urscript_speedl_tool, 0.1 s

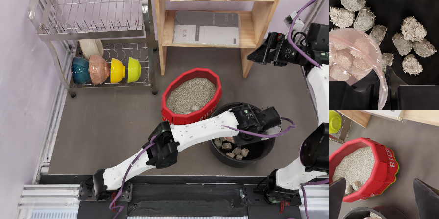R 297 675 573, -59 43 68, 78 53 34, 85. L 238 869 338, 28 94 19, 17 14 -98, 6. Camera 950, -4 88 48, 100 4 0

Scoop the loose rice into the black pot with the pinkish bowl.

speedl(in_tool([0.000, 0.000, 0.000, 0.00, 0.00, 0.00]), a=5) # right
rq_move(0) # right
speedl(in_tool([0.000, 0.000, 0.000, 0.00, 0.00, 0.00]), a=5) # left
rq_move(255) # left
